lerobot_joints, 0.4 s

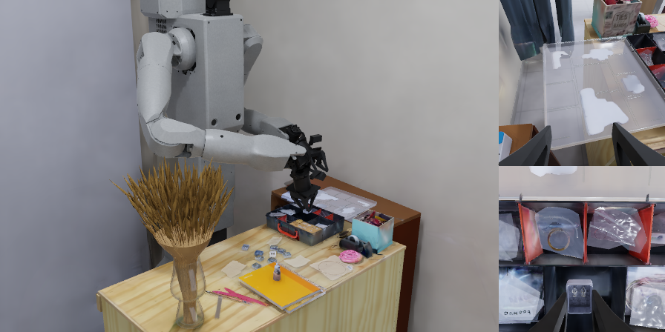R joints -56 -30 82 86 -7 -45 56, 549 23 75, -2 27 -96, 100 6 -1, 19. L joints -36 11 4 -126 9 26 6, 410 249 123, 89 -13 -44, -14 -99 1, 51. Torso joints -85. Base. Camera 1762 -1297 884, -71 62 -34, 66 75 0
{"right_j1.pos": -55.7, "right_j2.pos": -30.1, "right_j3.pos": 82.1, "right_j4.pos": 86.3, "right_j5.pos": -6.6, "right_j6.pos": -45.1, "right_j7.pos": 55.7, "right_grip.pos": 22, "left_j1.pos": -35.9, "left_j2.pos": 10.7, "left_j3.pos": 4.1, "left_j4.pos": -126.1, "left_j5.pos": 8.8, "left_j6.pos": 26.3, "left_j7.pos": 5.8, "left_grip.pos": 56, "t1.pos": -84.6, "forward.pos": 0.0, "left.pos": 0.0, "turn_left.pos": 0.0}

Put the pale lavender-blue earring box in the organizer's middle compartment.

{"right_j1.pos": -54.7, "right_j2.pos": -28.8, "right_j3.pos": 82.2, "right_j4.pos": 83.1, "right_j5.pos": -6.2, "right_j6.pos": -43.0, "right_j7.pos": 54.3, "right_grip.pos": 17, "left_j1.pos": -35.9, "left_j2.pos": 10.7, "left_j3.pos": 4.1, "left_j4.pos": -126.1, "left_j5.pos": 8.8, "left_j6.pos": 26.3, "left_j7.pos": 5.8, "left_grip.pos": 56, "t1.pos": -84.6, "forward.pos": 0.0, "left.pos": 0.0, "turn_left.pos": 0.0}
